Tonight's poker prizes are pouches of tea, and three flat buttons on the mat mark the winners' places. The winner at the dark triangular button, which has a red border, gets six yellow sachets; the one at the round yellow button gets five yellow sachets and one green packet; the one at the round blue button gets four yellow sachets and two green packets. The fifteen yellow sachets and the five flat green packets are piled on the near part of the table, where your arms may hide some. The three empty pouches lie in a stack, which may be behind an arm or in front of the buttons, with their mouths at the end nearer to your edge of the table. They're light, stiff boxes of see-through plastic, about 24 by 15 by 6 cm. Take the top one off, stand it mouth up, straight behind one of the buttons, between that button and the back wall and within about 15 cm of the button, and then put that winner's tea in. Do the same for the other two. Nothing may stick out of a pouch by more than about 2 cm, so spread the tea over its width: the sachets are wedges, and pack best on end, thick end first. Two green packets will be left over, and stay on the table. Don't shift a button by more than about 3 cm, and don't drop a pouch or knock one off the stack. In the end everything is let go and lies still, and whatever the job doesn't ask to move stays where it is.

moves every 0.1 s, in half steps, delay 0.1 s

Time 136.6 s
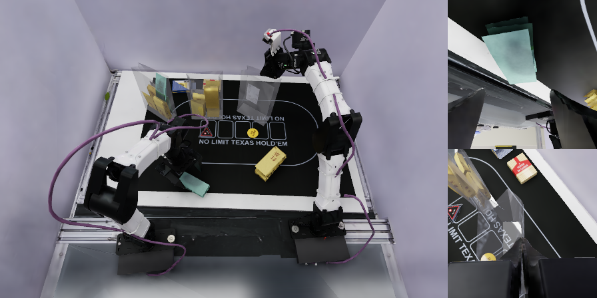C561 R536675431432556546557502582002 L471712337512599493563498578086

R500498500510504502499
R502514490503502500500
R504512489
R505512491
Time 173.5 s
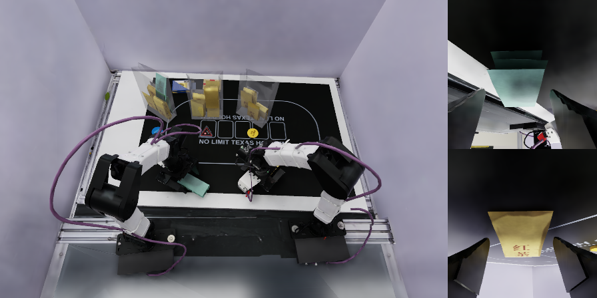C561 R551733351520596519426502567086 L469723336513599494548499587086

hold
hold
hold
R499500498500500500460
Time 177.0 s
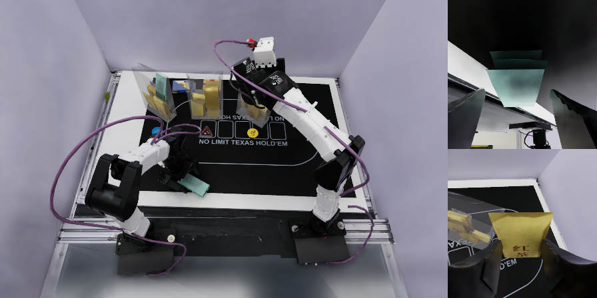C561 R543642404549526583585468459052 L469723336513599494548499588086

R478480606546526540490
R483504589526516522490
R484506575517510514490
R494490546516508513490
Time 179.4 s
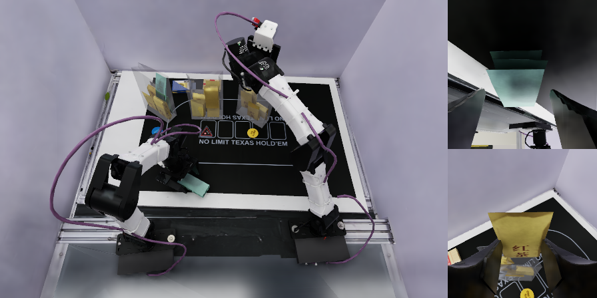C561 R540641421556518581583492445052 L469723336513599494548499588086

R498504501
R498504501
R498504501
R500504503
R493512514504500502490 L500500500500500500460
R486520524507500505490 L500500500500500500460
R483542527508500506490 L500500500500500500460
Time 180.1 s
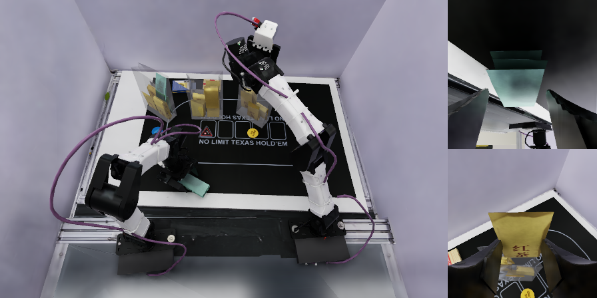C561 R539643422555518581583492445051 L469723336513599494548499588050

R486552524508500506490 L500500500500500500485
R496564517505500503490 L500500500500500500486
R502552506507500505490 L500500500500500500486
R513528497509500508490
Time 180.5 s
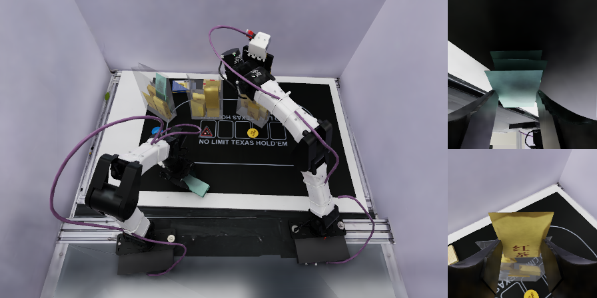C561 R538657425556519580583488445051 L469723336513599494548499588050

R519510492512498508490
R522504489508498506490
R522506489505498503490
R510500497504498505524
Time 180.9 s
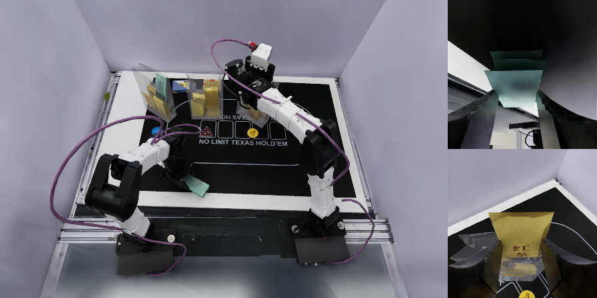C561 R542662423557519580582490444051 L469723336513599494548499588050

R503498500503498503524
R497492503503498503521
R497492503
R497492503
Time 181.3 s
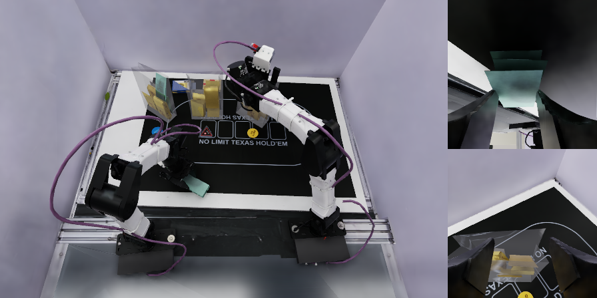C561 R543662422557518580582490444074 L469723336513599494548499588050

R497492503
R498492501
R498494501 L494472484494500502490
R498494501 L489446468485500504490
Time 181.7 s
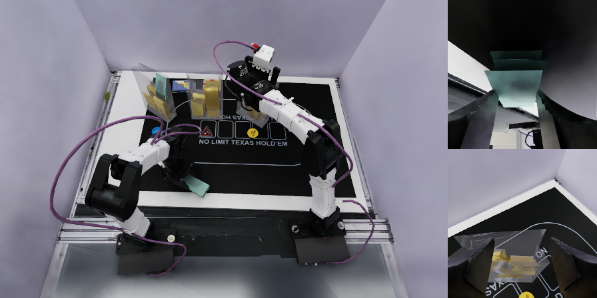C561 R542662423557518580582491444074 L469723336513599493548500588050

R506478479493496498500 L491398479492504506490
R515460459485496494500 L497354505505506506490
R535446427474488500500 L522334562542524510490
R555438403466484510500 L543336596567542515490
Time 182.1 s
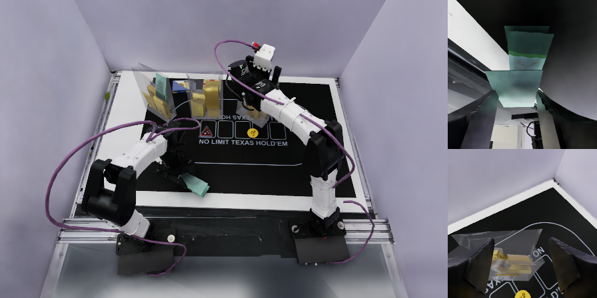C561 R544659420556521580583487446074 L469706338511599495548499588050

R581470384455478524513 L568350617583560519490
R596510374444474533513 L583358632593568522490
R610558373434474533510 L587362640599570522490
R609594371423470530500 L592366649603572524490
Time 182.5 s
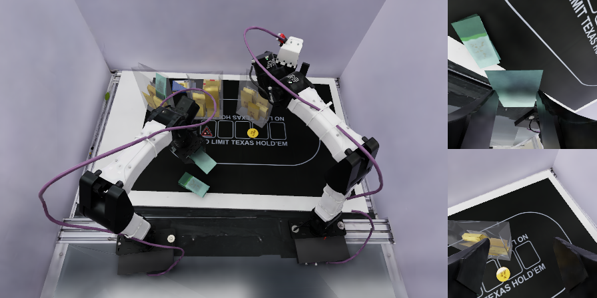C561 R560648403543540581589492456086 L481684352509594532573472563050

R597610373419466528500 L602362655606572522490
R590610374419462528500 L610352658610574521490
R592602370422460528500 L616338656613574518490
R591592368425458528500 L619328653618576517490
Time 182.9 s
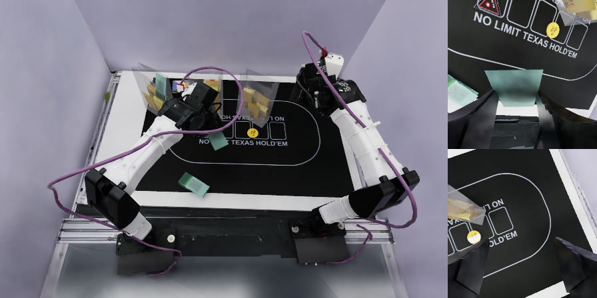C561 R582658386529568567594494466086 L495668369519575564590462518050

R590582376429462527500 L622322648619576516490
R588576386434464526500 L624316641621578514490
R571566416447474520500 L628320636618578514490
R554556440459482516500 L628322630617578513490
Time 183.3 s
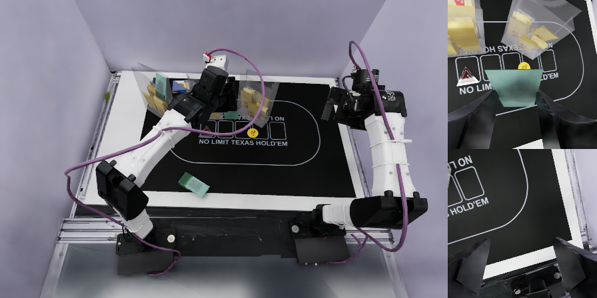C561 R602665370517585550596497472086 L509653388539545580592473471050

R519544466470484511500 L624356631601566510490
R497538484478486511500 L612386636586554507490
R488534492481488508500 L593430623559534503490
R489532496484492508500 L578466601538518499490
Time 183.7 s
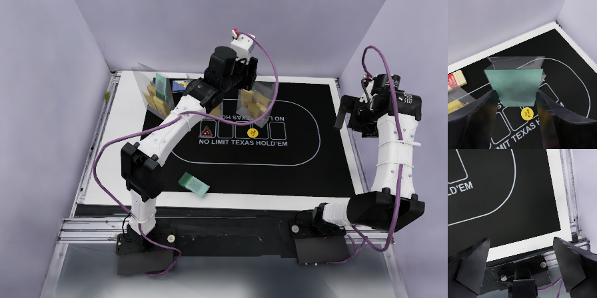C561 R606667366514588546597497477086 L524644409558522578581493442050

R490532498484496508500 L559474568527510496490
R490532498484496508500 L547466547525508492490
R492530496485498507500 L532454523522508492490
R495520497488498505500 L523444509521508491490
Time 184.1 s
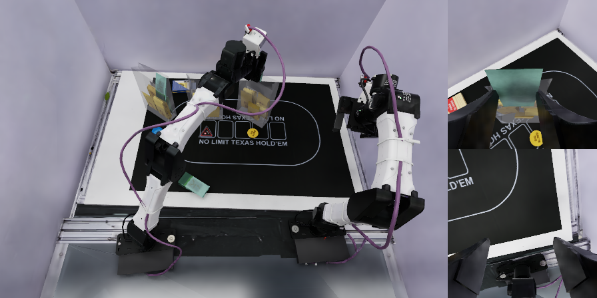C561 R605670366511590541598498479086 L531648419559519578580497440050

R496508495 L517444502519506492490
L516448500518506493490
R500496500 L516450500518506493490
R500496503 L514452501518506493490
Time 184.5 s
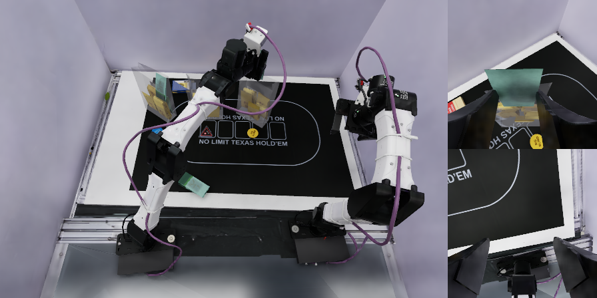C561 R604672366510592538598499479086 L531646419560518578580497439050

R500494503 L514460501515506493490
R500494503 L514470501513504494490
R500494503 L511478501509502495490
R500496503 L508486501505502496490
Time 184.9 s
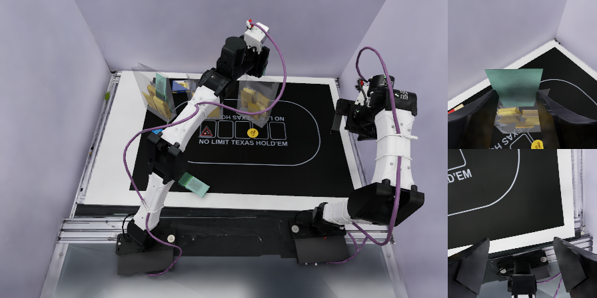C561 R604672366510592538598499479086 L532642419562512578578499438050

R500496503 L501494502
R500496503
R500496503
R500496503 L500506497
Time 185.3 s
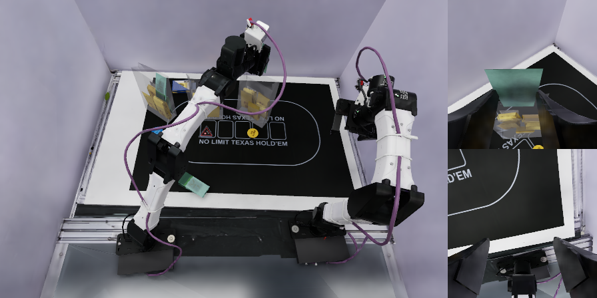C561 R604672366510592538598499479086 L533640419562510577578499437050

R500496503 L499506498
R500496503 L499506498
R500496503 L497506500
R500496503 L499506498
L499506498
L500506497
L499506498
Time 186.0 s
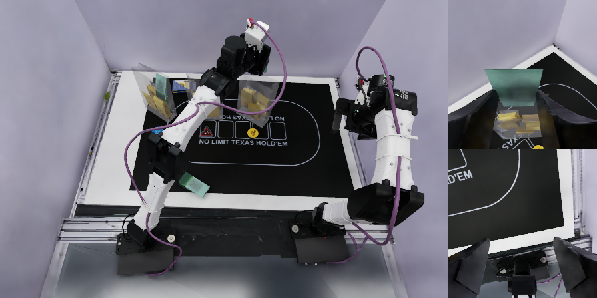C561 R604671366510592539598499479086 L533641419562510577578499437050

L499504498
hold
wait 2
L496500508506500498490
L493500516512500495490
